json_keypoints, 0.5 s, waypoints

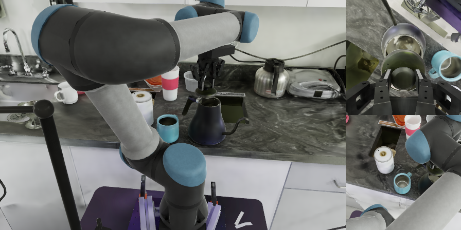R 347 -53 215, 0 0 -100, -57 82 0, 35. Camera -526 -22 635, 84 9 -54, 10 -99 0
{"arm": {"points": [346.4, -53.0, 334.9, 362.4, -76.2, 215.0, 330.9, -30.5, 214.8]}}

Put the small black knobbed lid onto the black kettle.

{"arm": {"points": [325.7, -67.6, 326.4, 331.1, -76.0, 206.4, 319.7, -59.3, 206.4]}}
